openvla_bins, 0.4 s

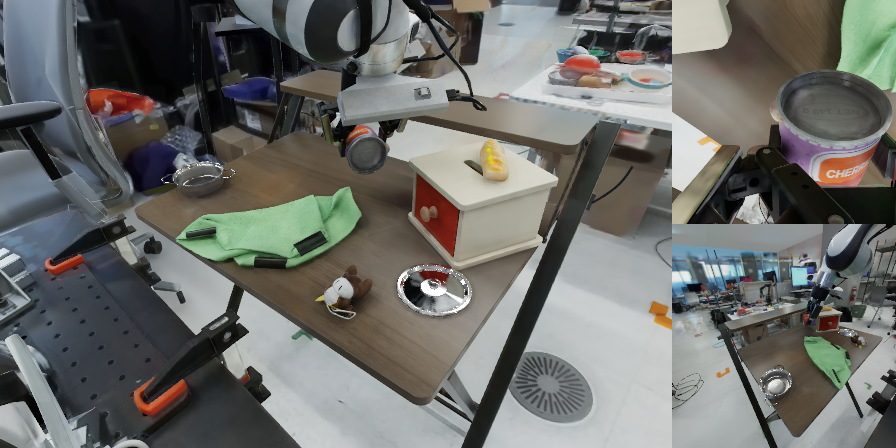R 43 -127 672, -1 54 84, -97 18 -13, 64. Camera 393, -6 -81 -58

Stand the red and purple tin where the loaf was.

128 128 128 128 128 128 68
